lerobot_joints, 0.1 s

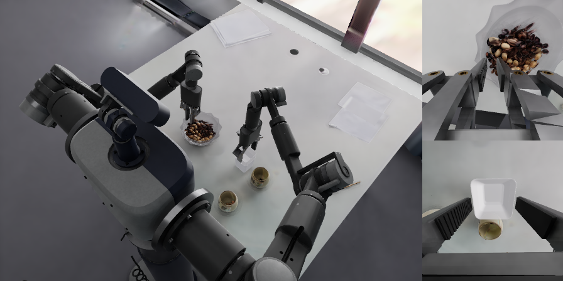R joints -24 101 25 -57 53 99 -29, 459 2 91, 1 1 -100, 100 -3 1, 74. L joints -115 -94 121 -107 -14 134 -50, 432 303 83, -8 3 -100, 18 -98 -4, 18. Camera -158 -403 1240, 41 40 -82, 70 -71 0
{"right_j1.pos": -24.3, "right_j2.pos": 100.7, "right_j3.pos": 25.1, "right_j4.pos": -57.0, "right_j5.pos": 53.4, "right_j6.pos": 98.9, "right_j7.pos": -28.8, "right_grip.pos": 98, "left_j1.pos": -114.8, "left_j2.pos": -94.0, "left_j3.pos": 121.1, "left_j4.pos": -107.0, "left_j5.pos": -14.3, "left_j6.pos": 134.4, "left_j7.pos": -49.8, "left_grip.pos": 23}

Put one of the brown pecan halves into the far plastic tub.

{"right_j1.pos": -22.7, "right_j2.pos": 100.4, "right_j3.pos": 26.3, "right_j4.pos": -58.5, "right_j5.pos": 54.6, "right_j6.pos": 100.8, "right_j7.pos": -28.1, "right_grip.pos": 100, "left_j1.pos": -114.8, "left_j2.pos": -94.0, "left_j3.pos": 121.1, "left_j4.pos": -107.0, "left_j5.pos": -14.3, "left_j6.pos": 134.4, "left_j7.pos": -49.8, "left_grip.pos": 27}
